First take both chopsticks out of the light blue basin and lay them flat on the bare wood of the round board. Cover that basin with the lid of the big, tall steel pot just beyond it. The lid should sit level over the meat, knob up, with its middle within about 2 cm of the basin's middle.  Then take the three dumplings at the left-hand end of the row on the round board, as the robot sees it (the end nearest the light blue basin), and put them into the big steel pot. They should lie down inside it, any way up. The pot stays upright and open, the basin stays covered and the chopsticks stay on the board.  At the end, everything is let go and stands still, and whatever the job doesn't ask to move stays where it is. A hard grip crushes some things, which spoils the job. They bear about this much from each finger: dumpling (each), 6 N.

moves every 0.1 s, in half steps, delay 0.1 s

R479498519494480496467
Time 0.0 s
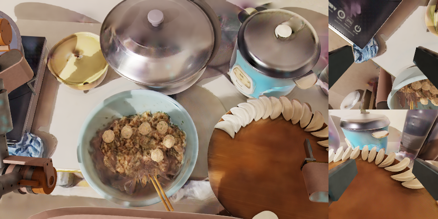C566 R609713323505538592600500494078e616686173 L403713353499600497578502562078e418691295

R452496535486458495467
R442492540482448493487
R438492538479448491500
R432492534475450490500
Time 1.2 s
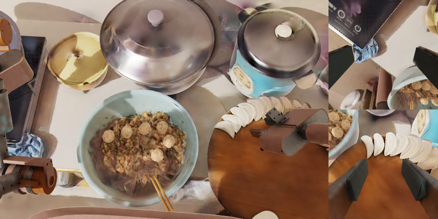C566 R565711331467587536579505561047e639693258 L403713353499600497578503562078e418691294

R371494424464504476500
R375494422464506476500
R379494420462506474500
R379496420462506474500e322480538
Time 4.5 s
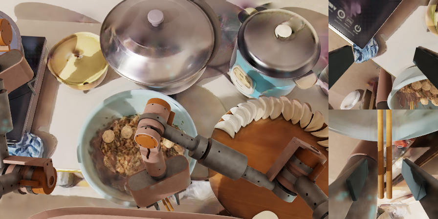C566 R507728283514594470591499542036e572684289 L403713353499600497578503562078e418691294

R500500500500500500475
R500500500500500500489
R500500500500500500489
R500500500500500500489
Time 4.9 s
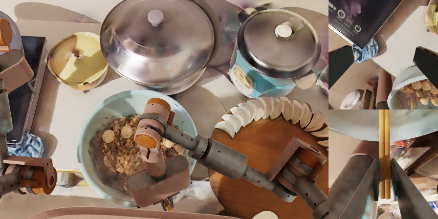C566 R507728283514594470591500542012e572684289 L403713353499600497578503562078e418691294

R507478488504500502490
R513456477510500503490
R517440483521504509490
R520432493529508512490
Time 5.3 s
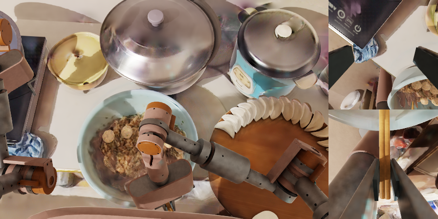C566 R508722280513596475591499541012e572684289 L403713353499600497578503562078e418691294

R521438515535512516490e516506499
R522448531539514516490e520502505
R523454539539518516490
R523458543539518516490
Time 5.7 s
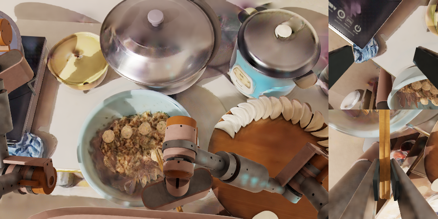C566 R513710283501600500595499531012e576685289 L403713353499600497578503562078e418691294

R514476527523508509490
R503492508506500502490
hold
hold
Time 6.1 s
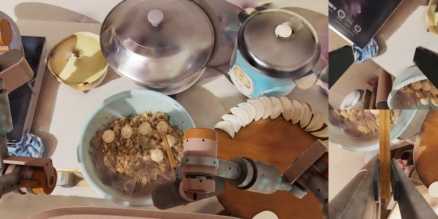C566 R515705288497599513597500526012e579684291 L403713353499600497578503562078e418691295

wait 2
R521506513504524500490 L517476509502508500500
R542512525508548497490 L533452516504518500500
R548514527508552495490 L554426525508526499500
R546512527506552496490 L566412530508532499500e493462551
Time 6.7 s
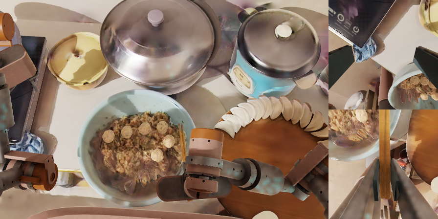C566 R520707291501598517600498503012e581686290 L408707355499600499583502555078e419688298

R546512529506554496490 L574410535510534499500e492456555
R548514529506554496490 L579414539510538501500
R548514527506552496490 L585422541510538501500
R548514527506552496490 L591426542510538499500
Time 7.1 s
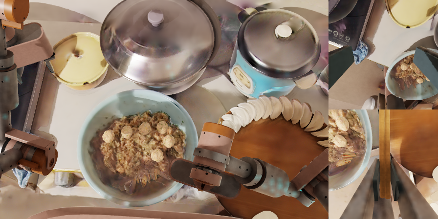C566 R530709298512597520593496463012e584689287 L423689362500600506595498533078e420679309

R548514527506554496490 L595434544510536499500e507444548
R548514529508554495490 L599442546510536499500e497444546
R548514529508554495490e522504499 L603450545510540501500
R548514527506554496490e522502501 L603458545508538501500
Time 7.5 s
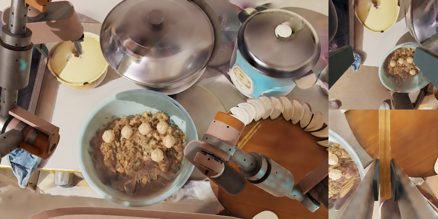C566 R540712304522596518570497429012e588691285 L444676371503599512600496505078e424668318

R548520527506552496490 L607466547508538501500e510440535
R548528527506554494490 L609474549510536499500e502438536
R542548523505548492490 L607480549510536501500
R535564522507540492490 L607484549508536501500
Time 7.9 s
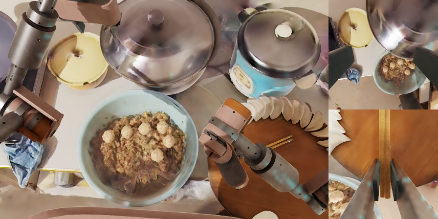C566 R549716309531594513541499409012e591692284 L464670380507598517598496480078e427657324

R521558511505522492490 L609486547508534499500
R508546503502506494490 L607486545508532499500e516420525
R502526500 L587488536506526502500e506424526
R502508500 L566488530506522502500
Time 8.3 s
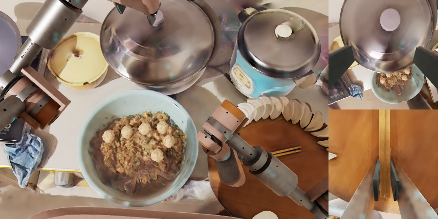C566 R554727312538592510523501403012e594695279 L490667391513597521588498453078e433643328

L533492518504510500500
L508498503
hold
hold
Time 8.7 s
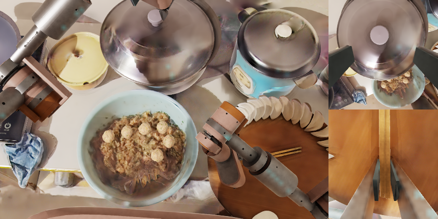C566 R555728312538592510523501403012e595696279 L496666394514596522585499447078e435636329

hold
R500500500500500500521 L503524518500500500489
R500500500500502500521 L506546536500500500489
R498470500498500504510 L506554534
R498440500497500510500 L506554526e490490507
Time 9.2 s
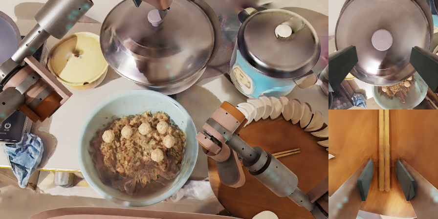C566 R555727312538592509523501403032e595695279 L496672399514597522585499448068e435636330

R521424509497502514500 L507554520e488492507
R541420517497500516500 L505552516
R574434529497500516500 L503544512
R597450538499502514500 L505538508
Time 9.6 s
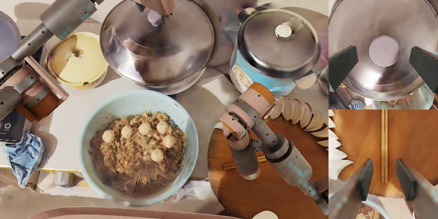C566 R560713314528596507524500403032e599692284 L498682403514596522585499448068e434636330

R607460539499504512500 L502522504
R607464537497504512500 L502508500e490486507
R588472530499504508500 Le487480509
R570478524498502506500
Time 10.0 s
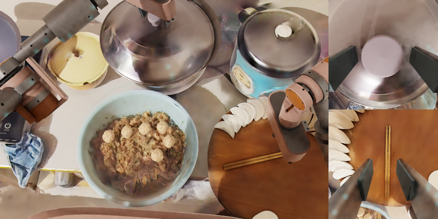C566 R578705320520598505523500403032e614689286 L499687403514597521585499448068e433637330

R537488514
R512496505
hold
hold
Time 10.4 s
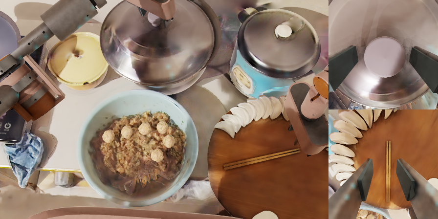C566 R588702323518598504522500402032e621686286 L499686403514597522585500447068e432635331

L498500500500500502460
L500500500500500500460
L500500500500500500460
L500500500500500500460
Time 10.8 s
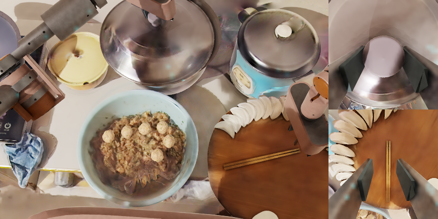C566 R588702323518598504522500402032e621686286 L499686403514597522585500447044e432635331

L500500500500500500460
L500500500500500500460
L498476498
L500454496
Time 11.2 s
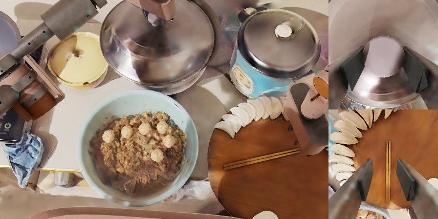C566 R588702323518598504522500402032e621686286 L499686403514597521585500447044e432635331

L499454482
L496462466
L496480476
L500492494e492494505
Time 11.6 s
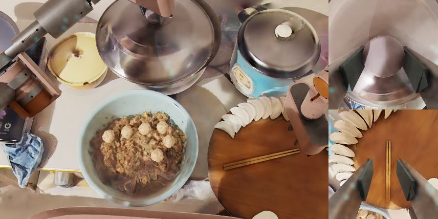C566 R588702323518598504522500402032e621686286 L498678399513597521585500447044e430634331

Le494490504
hold
hold
hold
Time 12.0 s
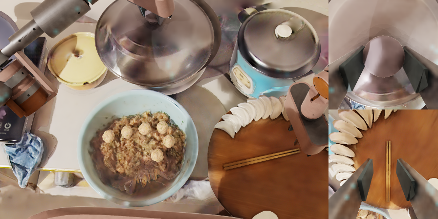C566 R588702323518598504522500402032e621686286 L497678398513597521585500447044e429634332

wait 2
L496500468
L490502435
L482506401
L476508381
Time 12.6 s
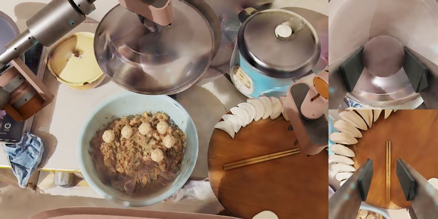C566 R588702323518598504522500402032e621686286 L497677392514597522585499448044e426638332

L478506375
L478506373
L478506373
L478504371
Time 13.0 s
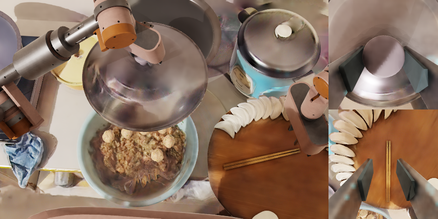C566 R588702323518598504522500402032e621686286 L491678363513597522586500448044e418654327

L478506371
L478506371
L480508371
L480510373
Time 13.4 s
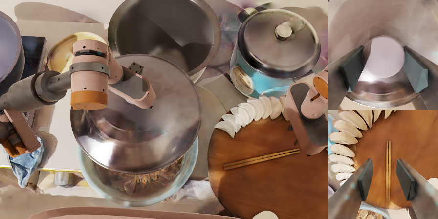C566 R588702323518598504522500402032e621686286 L486679337513597522586500449044e418665322

L486540409
L494570442
L497590480
L500598506e461562452
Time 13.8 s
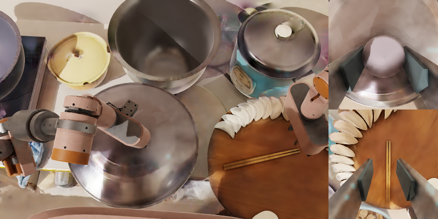C566 R588702323518598504522500402032e621686286 L485688320514596522585500447044e418674315

L502586526e473556450
L504572532
L504558530
L502552524e496534462
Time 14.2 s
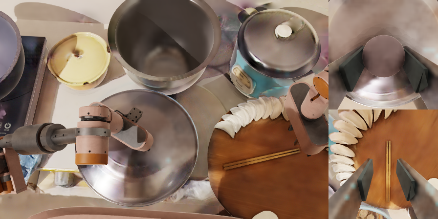C566 R588702323518598504522500402032e621686286 L485705325514597522585500447044e411684307

L499542514e509542451
L500536502
L502520498
L500506498e505508490
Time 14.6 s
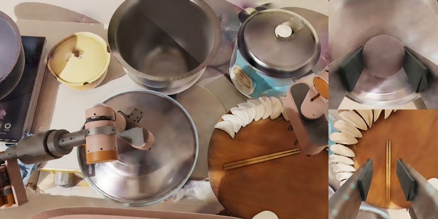C566 R588702323518598504522500402032e621686286 L485713328513597522585500448044e410689301

Le507506492
hold
hold
hold
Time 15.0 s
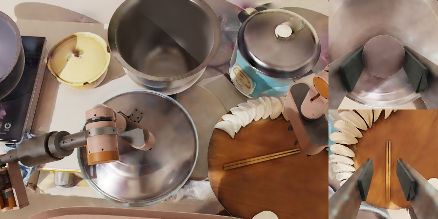C566 R588702323518598504522500402032e621686286 L486713328514597522585500448044e411690300

L500500500500500500535
L500498500498500500535
L502468500500502500525e532502492
L506442502e548496499
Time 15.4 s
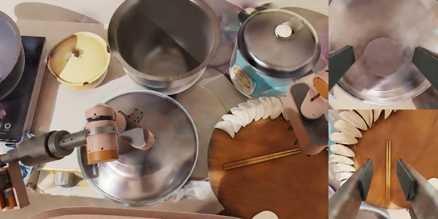C566 R588702323518598504522500402032e621686286 L485712328513597522585500447077e412690299

L552452505515506485500
L591474510528514474500
L607500507532518470500
L609518509534518470500e521564392
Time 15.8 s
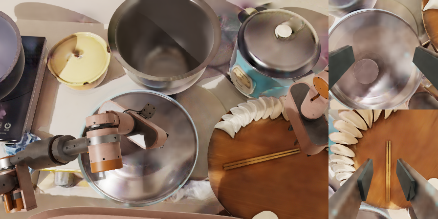C566 R588702323518598504522500402032e621686286 L499703330528590534581497441077e417691296

L613524507534518470500e525570366
L612526503532516468500
L613528505532516468500
L613532507534514470500e500530410
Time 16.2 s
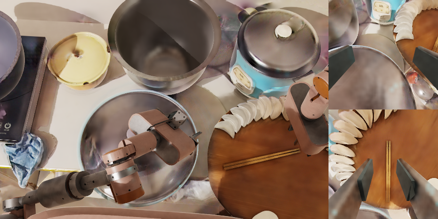C566 R588702323518598504522500402032e621686286 L523707333553569550571497430077e420702275

L599544506529500476500e526522402
L586556502523490482500
L566552500515484489500
L548548499510482493500e563494416
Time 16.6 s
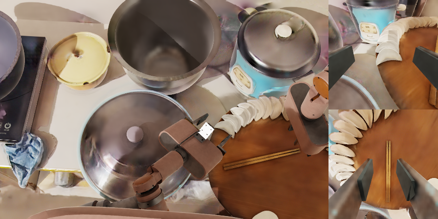C566 R588702323518598504522500402032e621686286 L543715334561547563572500430077e424706257

L524528500504490498500e541496445
L506514498
hold
hold
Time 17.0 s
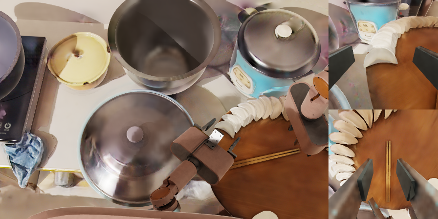C566 R588702323518598504522500402032e621686286 L548719334559544568576500435077e432705248

hold
L505514510500492500500
L509528517500486500500
L511534517500490502500
L509526517502492502500
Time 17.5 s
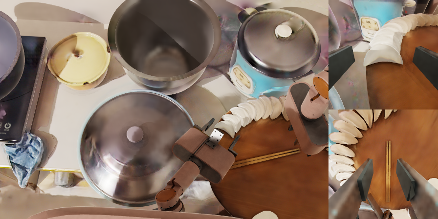C566 R588702323518598504522500402032e621686286 L548724336554544571580499440077e433705251

L507520514502494502500
L507514508502496502500
L502508504
hold
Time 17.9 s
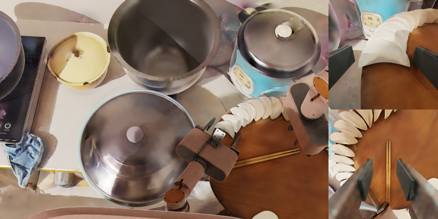C566 R588702323518598504522500402032e621686286 L550727338551544574582500443077e434704258

hold
hold
hold
L500500500500500500478
L500500500500500500478
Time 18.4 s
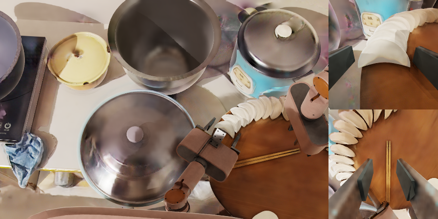C566 R588702323518598504522500402032e621686286 L550727339551544574582500443070e434704258

L500500500500500500493
hold
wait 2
L498482496500502500500
L495464492
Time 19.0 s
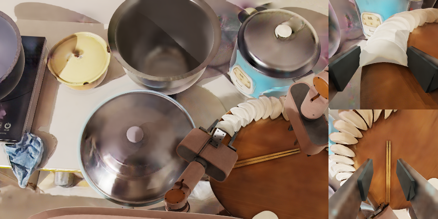C566 R588702323518598504522500402032e621686286 L549727338551544574582501443057e433704258

L493448488496512502500
L493436486492522505500e488504497
L498458494494512498500e496502496
L498486500
